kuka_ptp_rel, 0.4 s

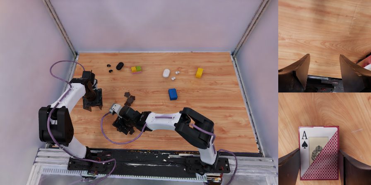R joints 64 112 68 -1 0 0, 208 127 37, 30 63 -72, 90 -43 0, 65. L joints -3 94 67 -53 -3 -13, 287 288 83, 15 3 -99, 17 -99 -1, 52. Camera -144 -19 973, 51 6 -86, 2 -100 -5

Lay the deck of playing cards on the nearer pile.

R: PTP_REL {A1 -0.03, A2 -0.11, A3 -0.38, A4 0.54, A5 -0.13, A6 0.37}
R: GRIP(51.8)
